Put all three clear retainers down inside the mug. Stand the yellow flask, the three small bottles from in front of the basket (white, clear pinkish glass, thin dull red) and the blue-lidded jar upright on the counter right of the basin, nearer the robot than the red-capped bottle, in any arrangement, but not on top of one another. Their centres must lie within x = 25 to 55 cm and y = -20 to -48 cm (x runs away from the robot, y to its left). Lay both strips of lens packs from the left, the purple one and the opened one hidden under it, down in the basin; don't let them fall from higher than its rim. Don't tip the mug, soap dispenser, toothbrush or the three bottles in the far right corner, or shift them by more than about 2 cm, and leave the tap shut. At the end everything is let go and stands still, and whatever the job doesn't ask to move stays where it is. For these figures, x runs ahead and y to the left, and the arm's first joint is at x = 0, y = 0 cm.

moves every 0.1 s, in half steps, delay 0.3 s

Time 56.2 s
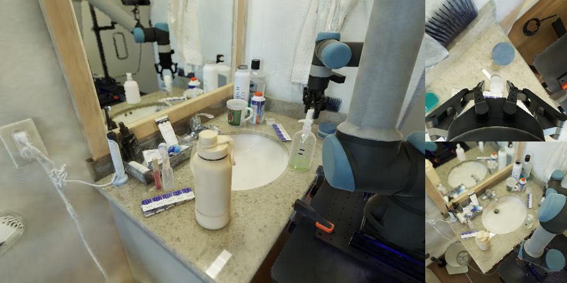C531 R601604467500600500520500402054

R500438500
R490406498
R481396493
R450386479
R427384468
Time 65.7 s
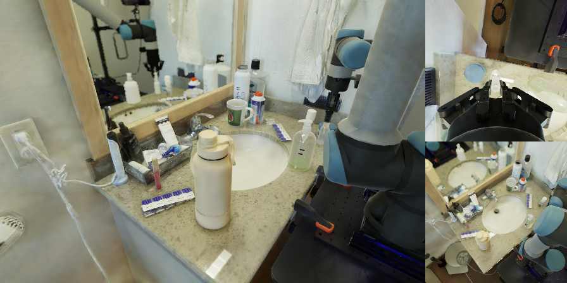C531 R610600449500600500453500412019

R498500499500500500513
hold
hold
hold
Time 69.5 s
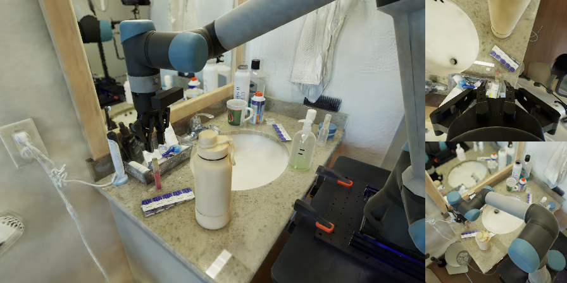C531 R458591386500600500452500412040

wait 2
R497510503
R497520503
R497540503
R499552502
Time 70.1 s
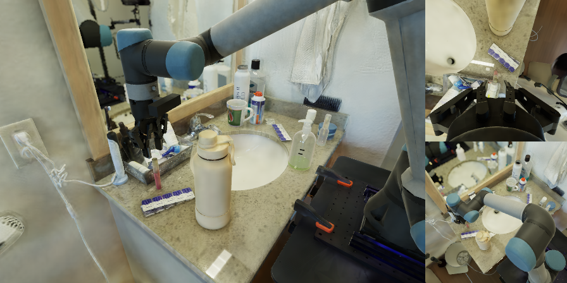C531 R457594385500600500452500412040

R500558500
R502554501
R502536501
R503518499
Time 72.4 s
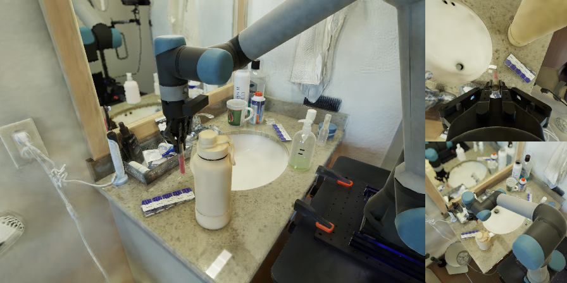C531 R477598397501600500455500411017

R619496582501494503490
R619496582502494501490
R619498582500496500490
R619498582500496500490
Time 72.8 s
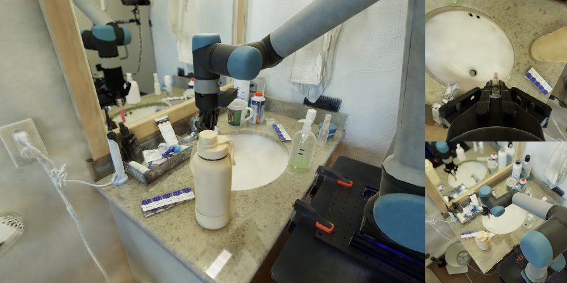C531 R498599412501600500459500409017

R620498582500494500490
R620498580502494501490
R620498582502494501490
R620498582502494501490
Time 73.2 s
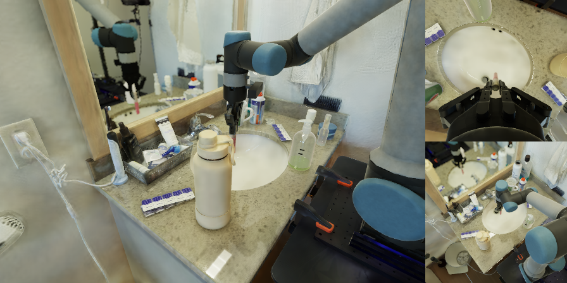C531 R520599427501600499461500408017

R620496582
R620496580500494500490
R620494578500494500490
R620490578
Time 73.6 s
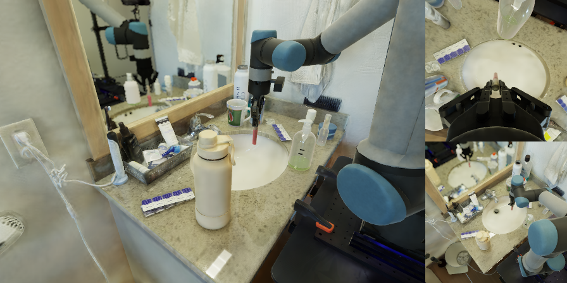C531 R542599441500600500465500406017

R622488579
R620482578
R621478576
R605490564
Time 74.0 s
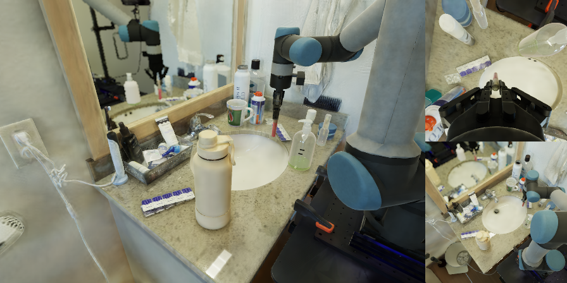C531 R564598455501600500468500405017

R587504554
R551528533
R528538520
R508532506
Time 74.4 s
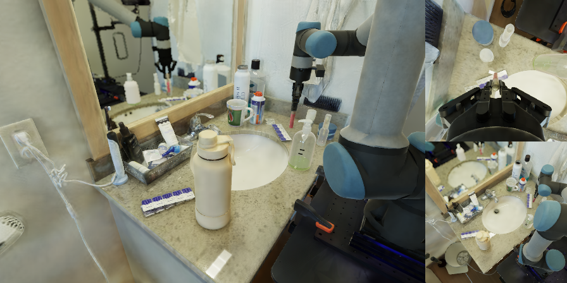C531 R584596467500600500468500405017

R505514504
hold
hold
hold
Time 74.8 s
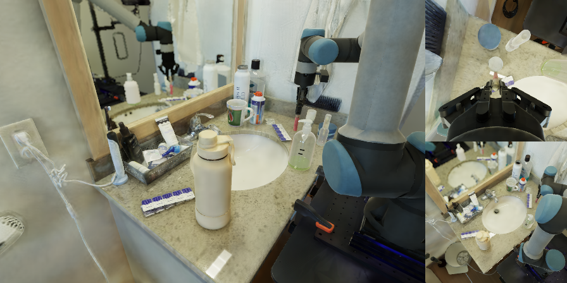C531 R589601471500600500468500405017

hold
R502508501
R502516501
R500522500
R500520500
R501514498
R501506498
R501502498500500500520
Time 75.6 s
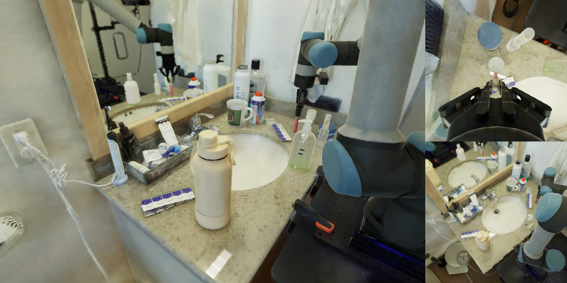C531 R589604471500600500468500405017

R498502499500500500520
R498502499500500500520
R498502499499500502513
hold
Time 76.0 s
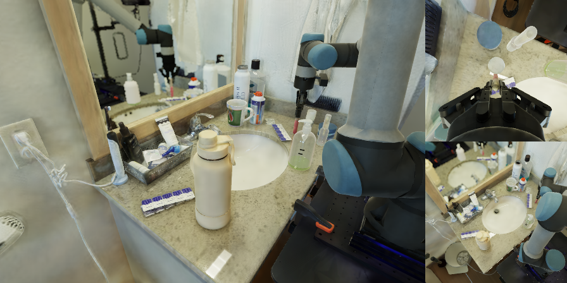C531 R589605471500600500468500405021

hold
hold
hold
R500468500
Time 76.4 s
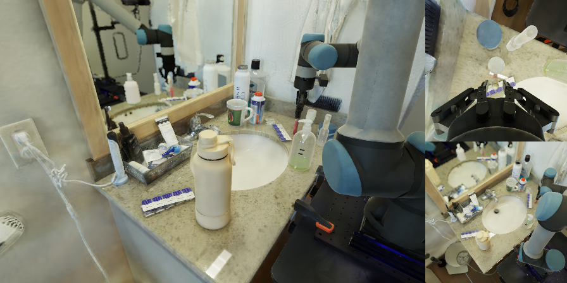C531 R589605471500600500468500405037

R500438500
R494404493501496498500
R491394487
R471382462503486499505
R458378443502480501505
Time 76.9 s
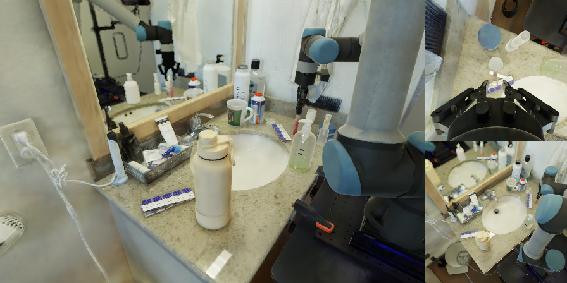C531 R589599470500600499468499405037

R436384420502474501508
R429394412500474500500
R415422399502474501508
R409444392502474501505
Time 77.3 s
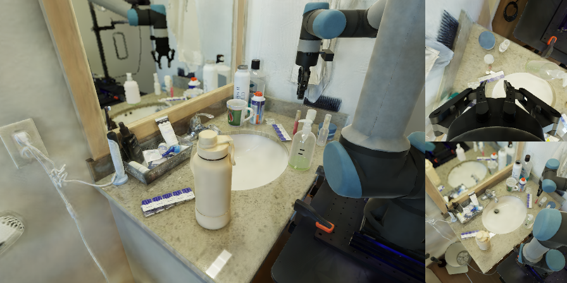C531 R584579463500600500477500403042

R401472386502474501510
R398482387500474500505
R397498384500474500509
R397502384500476500500
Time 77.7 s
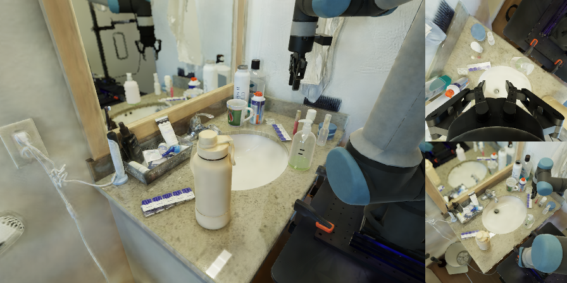C531 R569566444500600500493500400050

R398506382500478500509
R397502384500478500505
R399498380500478500509
R402496379500476500505
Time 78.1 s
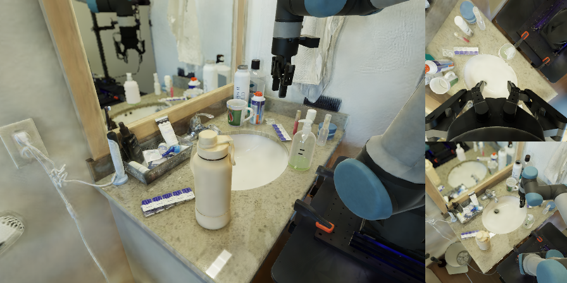C531 R548566421500600500510500401060

R407488377500486500508
R407482377502494501500
R409472378502500501507
R411468379
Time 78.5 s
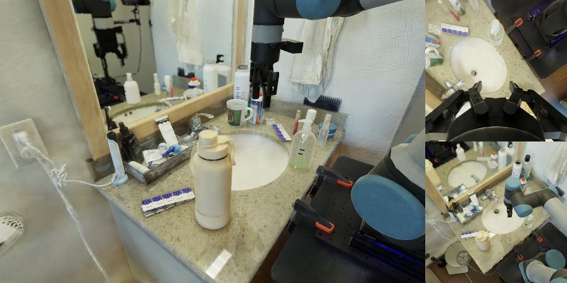C531 R532566402500600500522500402069

R413460378500500500508
R414458376500500500505
R421464386500500500508
R429472396
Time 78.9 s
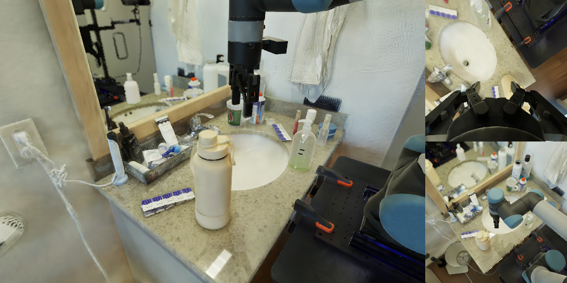C531 R515561380500600500524500403076

R451500429
R468524454
R486526483
R493512492
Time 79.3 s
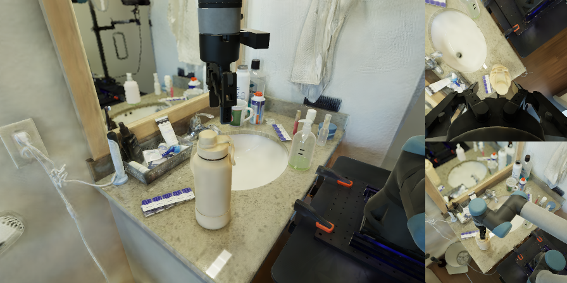C531 R502556360500600500524500403084

hold
hold
hold
R503508497500490500500
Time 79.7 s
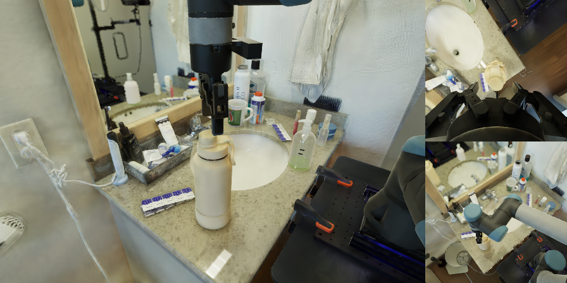C531 R499559357500600500524500403084

R505516498500480500500
R505536498500482500500
R503546499500492500500
R501558498
R500558500
R500556500
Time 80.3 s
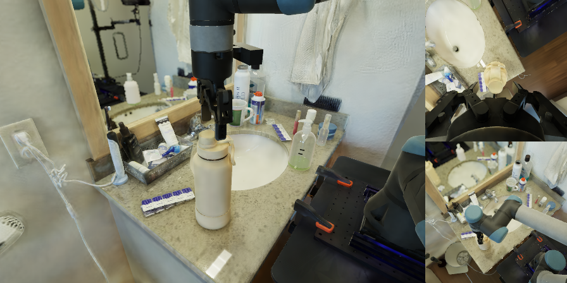C531 R499563356500600500532500405084

R502550501
R503530499
R503514499
R502500501500500500460
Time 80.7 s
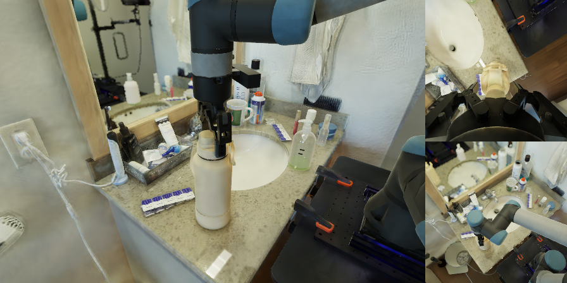C531 R499573356500600500532500405084

R500498500500500500460
R500498500500500500460
R500496500500500500460
R500498500500500500460
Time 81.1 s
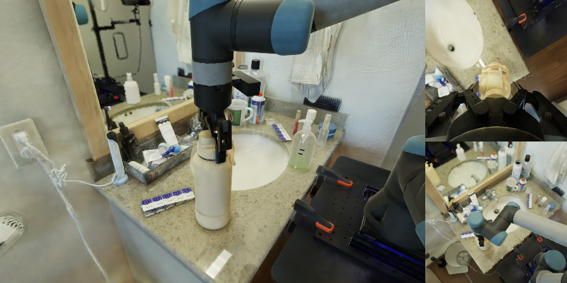C531 R499576356500600500532500405076

R500498500500500500460
hold
hold
R501470503
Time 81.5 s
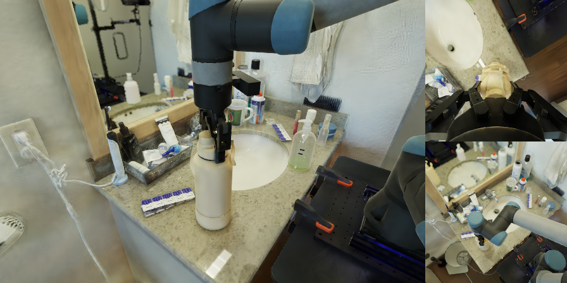C531 R500576356501600500532500405068

R501442503
R517434530
R534448555
R557476595
R569496612
R577512624
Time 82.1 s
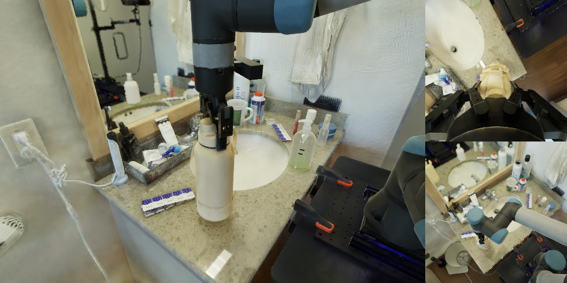C531 R501568359501600500532500405068

R579512625
R579508625
R579504625
R579500625
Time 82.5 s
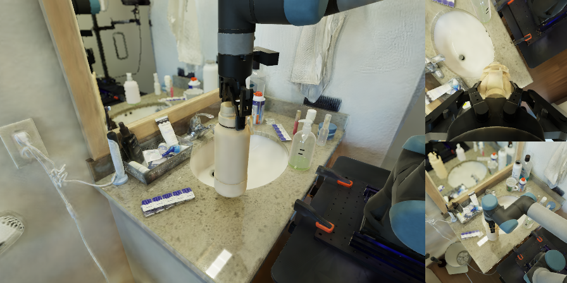C531 R514567379501600500532500405068

R579498625
R581494626
R581490626
R581488624
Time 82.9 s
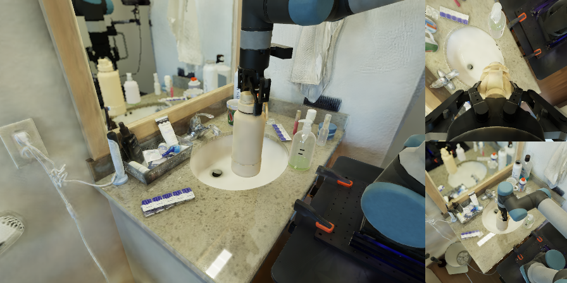C531 R528568401501600500532500405068

R581486624
R588486618
R597486614
R615488589
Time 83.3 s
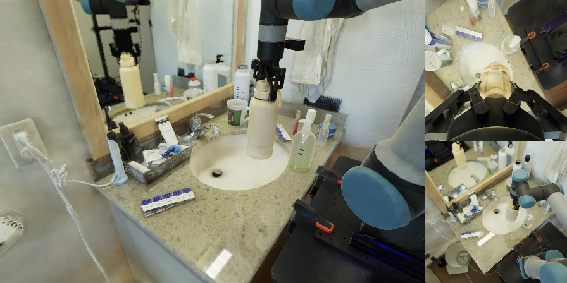C531 R543567423501600500532500405068

R626488572
R635490523
R637492489
R617506466
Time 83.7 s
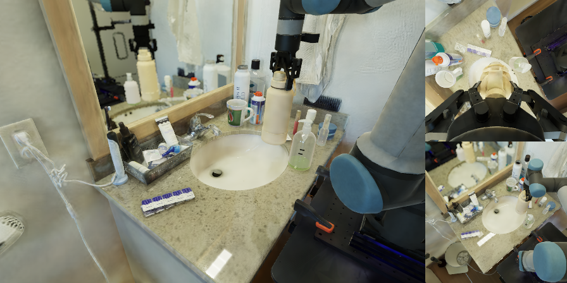C531 R561565442500600500532500405068

R595520471
R555540481
R531546490
R508532497
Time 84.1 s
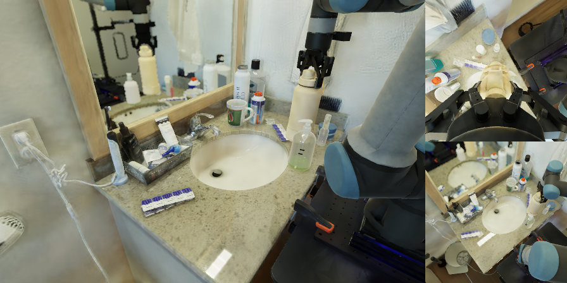C531 R586566440500600500532500405068

R504514500
hold
hold
hold
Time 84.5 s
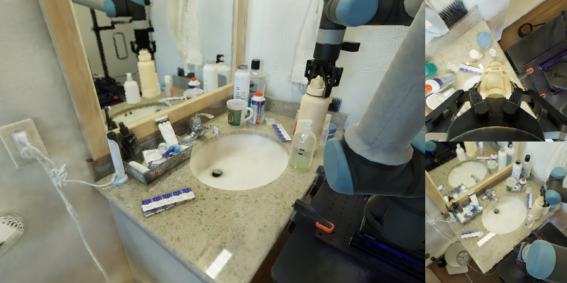C531 R589571439500600500532500405068

hold
R500508500
R500518500
R500524500
R500522500
R500514500
R502506501
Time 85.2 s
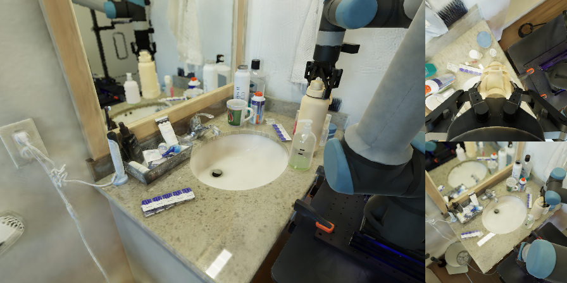C531 R590573439500600500532500405068

R500502500500500500517
R500500500500500500517
R498500499500500500517
R500500500500500500512
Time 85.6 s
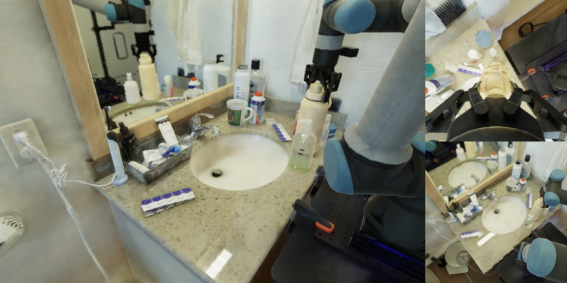C531 R590575439500600500532500405068

hold
hold
hold
R498472499
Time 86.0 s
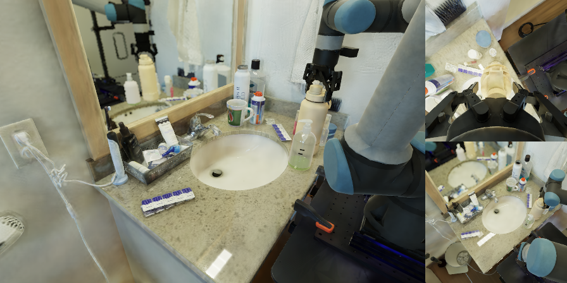C531 R590575439500600500532500405085

R498442499
R497410501
R497400501
R465436481
R433478464500498500500
R400530445500496500500
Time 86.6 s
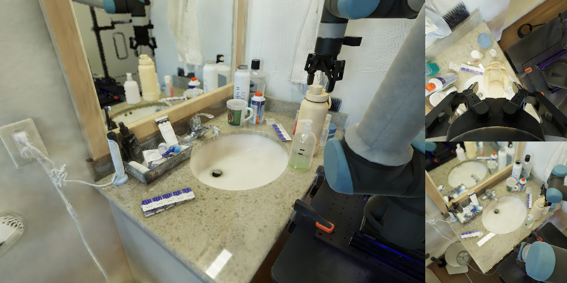C531 R589565439500600500532500405085

R393550441
R384566435500496500500
R384566435500496500500
R384564435500494500500
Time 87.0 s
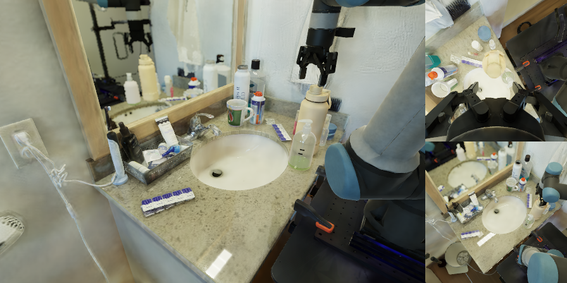C531 R577562432500600500533500406085

R385564434
R384562433500496500494
R384562433500496500494
R384560433500494500493
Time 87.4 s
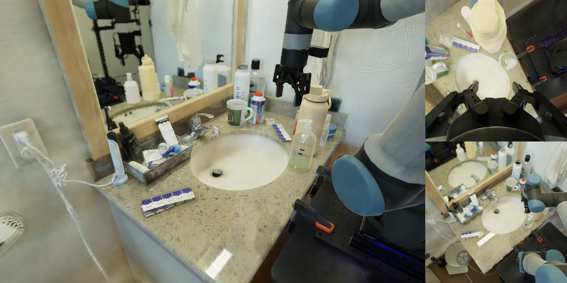C531 R556574421500600500536500407085

R384560431
R384560431498496499500
R383558430
R382554432500496500500
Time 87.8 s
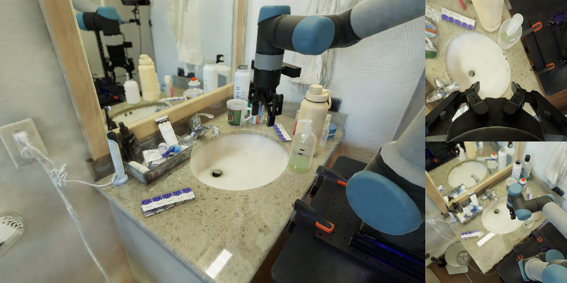C531 R535584409500600501539501408078

R382552432500496500500
R380550431
R380548431500496500500
R378542430500498500495
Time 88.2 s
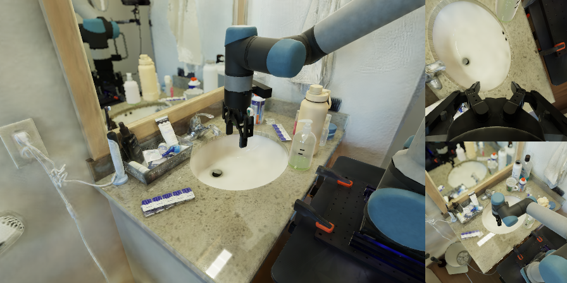C531 R514595397500600500541500409077

R378538430500498500495
R376530429500500500494
R376526429
R395530440
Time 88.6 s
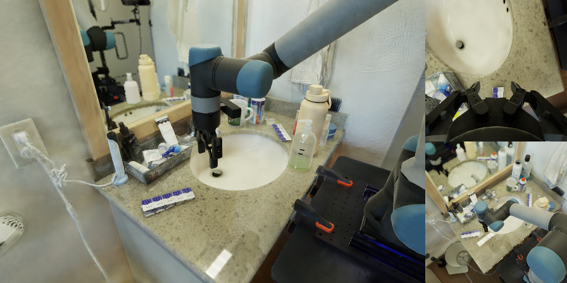C531 R492603384500600500542500409075

R414538451
R450548470
R469552481
R490536493
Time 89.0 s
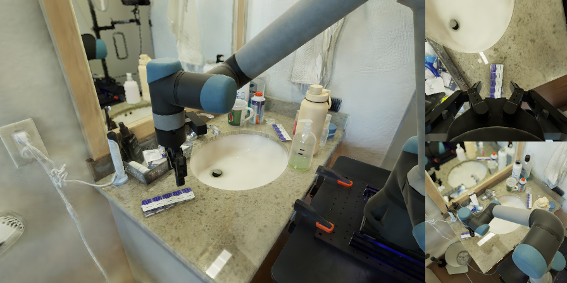C531 R472608372500600500542500409071

R495516496
hold
hold
R501512498
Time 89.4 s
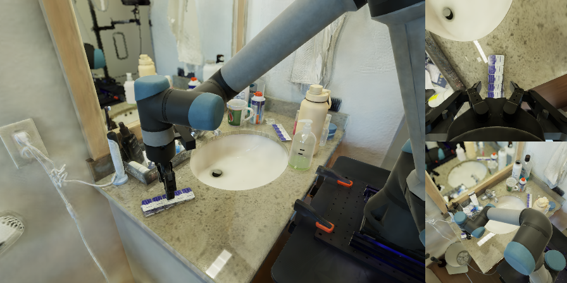C531 R466616369500600500542500409071

R501522498
R501536498
R501542498
R501544498
R503542499
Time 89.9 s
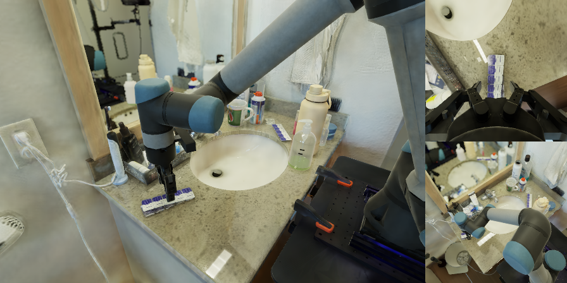C531 R466618369500600500542500409071

R503528499
R505514498
R503504499500498500460
R503504499500498500460
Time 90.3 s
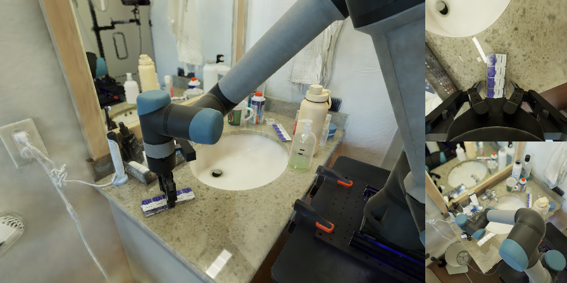C531 R466625369500600500542500409071

R501502498500498500460
R503502499498500499475
R503502499498500499487
R502502501500500500487
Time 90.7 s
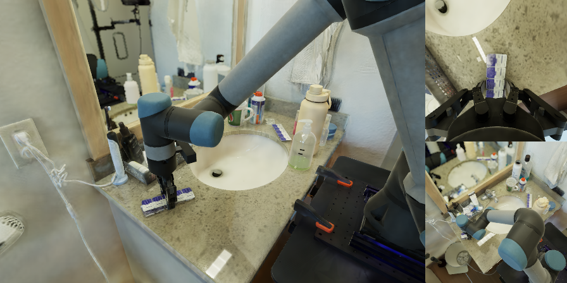C531 R466626369500600500543501410049

R502502501501500498487
hold
hold
hold
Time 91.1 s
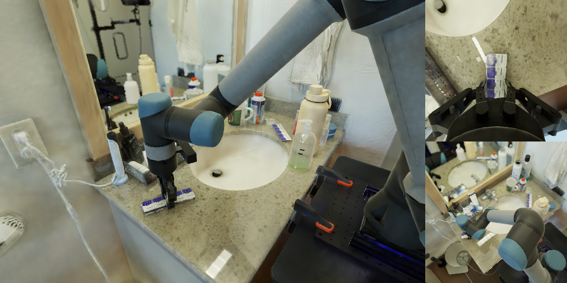C531 R466626369500600500543500410043

hold
R502480501
R504460502
R521454521504518500490
R536462541510536498490
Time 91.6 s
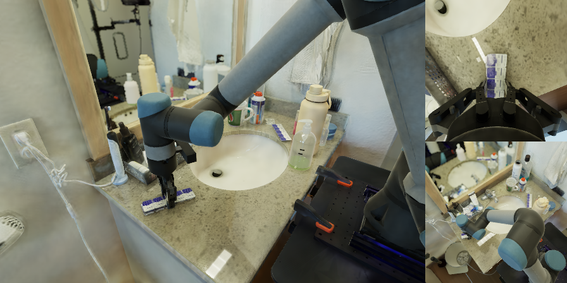C531 R466625369500600500543500410043

R557480568517558497490
R567488579520566496490
R577496586520572496490
R578494585520572496490
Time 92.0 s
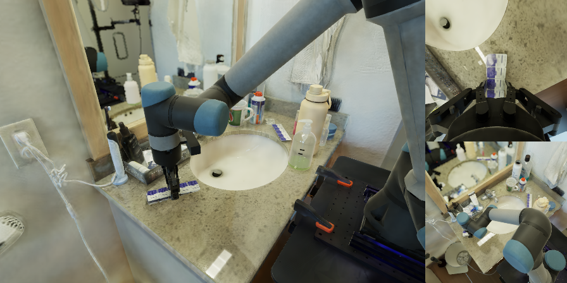C531 R471619374502600503530503405043

R578496585520572494490
R578496585520574494490
R575498586520574494490
R576498584520574496490
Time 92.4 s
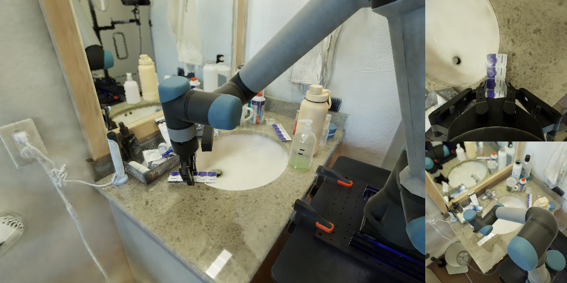C531 R485619388509599513486514402043

R571510579520572496490
R567520573520572496490
R555536563513552495490
R547542555508532497490
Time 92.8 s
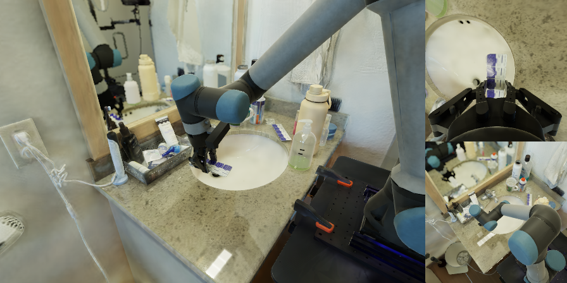C531 R498619403521596519445527421043

R534554545503510499490
R530558540
R522566532
R519568531
